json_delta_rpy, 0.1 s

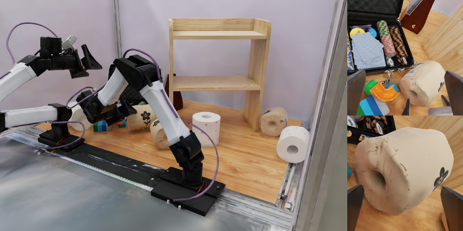R 214 119 92, 99 2 -13, 9 -84 54, 91. L 190 271 281, 99 -10 -14, -3 -89 46, 91. Camera -668 -616 553, 80 45 -38, 49 -87 0

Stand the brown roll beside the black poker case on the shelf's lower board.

{"right": {"position": {"x": 4.7, "y": -3.9, "z": -2.2}, "rotation": {"roll": -0.1, "pitch": 0.1, "yaw": -0.1}}}
